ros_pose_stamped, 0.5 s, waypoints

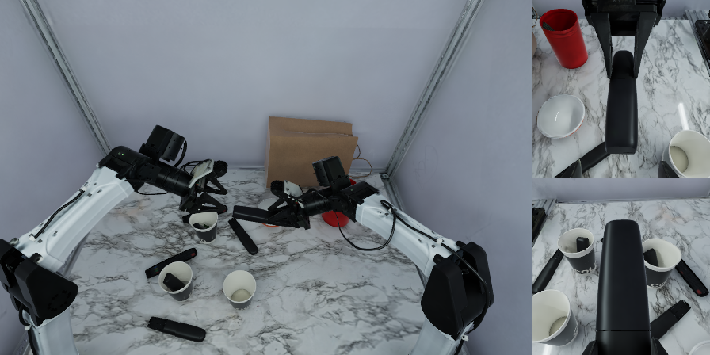R 344 -64 248, 0 89 -45, 100 -1 -1, 32. L 347 68 307, 0 -82 -57, -100 -1 1, 50. Camera -88 -29 853, 68 -2 -73, -1 -100 2
right_pose: {position: {x: 0.3443, y: -0.0643, z: 0.2477}, orientation: {x: -0.608, y: -0.596, z: -0.368, w: 0.374}}
right_gripper: {position: 0.0323}
left_pose: {position: {x: 0.3467, y: 0.0676, z: 0.3067}, orientation: {x: 0.633, y: -0.619, z: 0.328, w: 0.332}}
left_gripper: {position: 0.0498}

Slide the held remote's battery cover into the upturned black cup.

right_pose: {position: {x: 0.3433, y: -0.0641, z: 0.2481}, orientation: {x: -0.606, y: -0.597, z: -0.368, w: 0.376}}
right_gripper: {position: 0.0000}
left_pose: {position: {x: 0.3415, y: 0.0646, z: 0.3052}, orientation: {x: 0.630, y: -0.624, z: 0.321, w: 0.334}}
